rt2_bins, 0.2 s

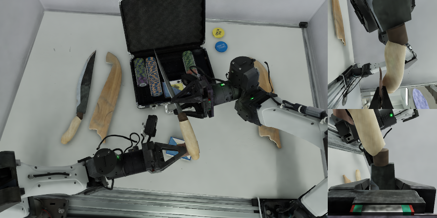R 263 -31 232, -28 96 -6, 36 17 92, 41. L 139 -36 223, 21 -97 9, -6 8 100, 4. Camera -5 7 851, 38 0 -92, 1 -100 0

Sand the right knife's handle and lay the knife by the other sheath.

0 128 128 129 128 128 129 183 125 128 129 126 126 123 255
